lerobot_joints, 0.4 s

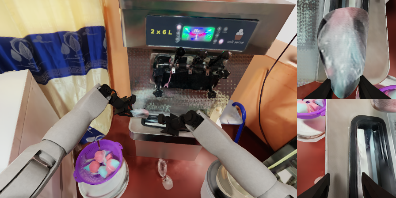R joints -26 -27 39 87 14 -25 53, 623 -24 36, 30 59 -75, 95 -15 27, 44. L joints 43 31 -43 -63 -5 6 76, 701 154 66, 2 -60 -80, -100 6 -7, 33. Torso joints -380. Base. Camera 157 60 712, 72 0 -70, 0 -100 1
{"right_j1.pos": -25.5, "right_j2.pos": -27.0, "right_j3.pos": 39.5, "right_j4.pos": 87.4, "right_j5.pos": 13.5, "right_j6.pos": -24.7, "right_j7.pos": 52.8, "right_grip.pos": 49, "left_j1.pos": 43.3, "left_j2.pos": 30.6, "left_j3.pos": -42.8, "left_j4.pos": -63.0, "left_j5.pos": -5.2, "left_j6.pos": 6.5, "left_j7.pos": 75.8, "left_grip.pos": 37, "t1.pos": -380.0, "forward.pos": 0.0, "left.pos": 0.0, "turn_left.pos": 0.0}

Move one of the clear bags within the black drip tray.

{"right_j1.pos": -32.4, "right_j2.pos": -23.3, "right_j3.pos": 40.1, "right_j4.pos": 76.0, "right_j5.pos": 11.3, "right_j6.pos": -22.1, "right_j7.pos": 58.9, "right_grip.pos": 50, "left_j1.pos": 43.2, "left_j2.pos": 31.6, "left_j3.pos": -42.2, "left_j4.pos": -62.6, "left_j5.pos": -4.9, "left_j6.pos": 6.2, "left_j7.pos": 76.0, "left_grip.pos": 32, "t1.pos": -380.0, "forward.pos": 0.0, "left.pos": 0.0, "turn_left.pos": 0.1}
